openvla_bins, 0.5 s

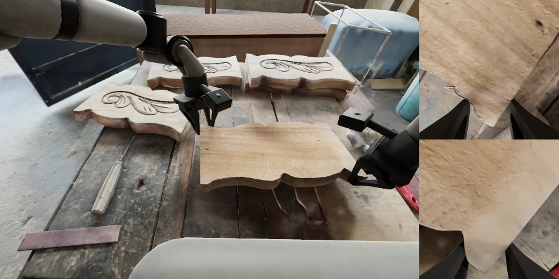R 304 73 423, -17 54 82, 76 -46 46, 36. L -14 -30 525, 16 86 48, -84 38 -40, 37. Base. Camera 407, 1 -69 -72

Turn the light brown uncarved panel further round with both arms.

125 144 127 128 139 138 0 136 134 142 126 140 139 0 128 128 128
